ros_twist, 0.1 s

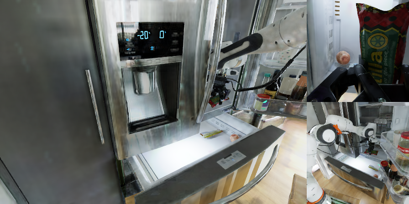R 589 -309 344, -7 3 -100, 98 -21 -8, 44. Camera 268 547 747, 65 -63 -43, -70 -71 -2

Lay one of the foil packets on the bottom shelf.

twist: {linear: {x: 0.122, y: -0.027, z: 0.000}, angular: {x: 0.02, y: -0.02, z: -0.23}}
gripper: {position: 0.004}
